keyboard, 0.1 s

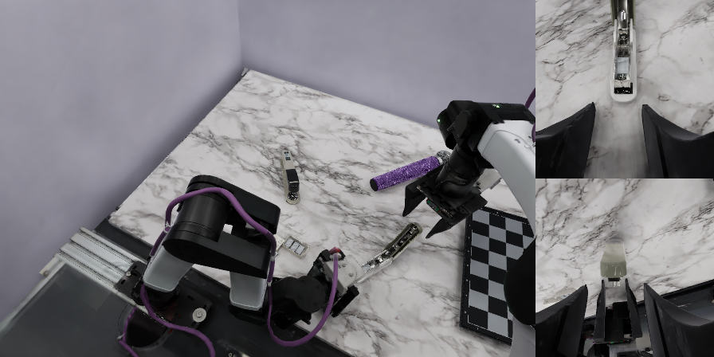R 305 597 355, 1 100 -3, 51 -3 -86, 56. L 163 707 279, 82 24 51, 52 5 -85, 48. Camera 726, 0 79 61, 100 1 0

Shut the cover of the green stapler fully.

L> d2 f1 w1
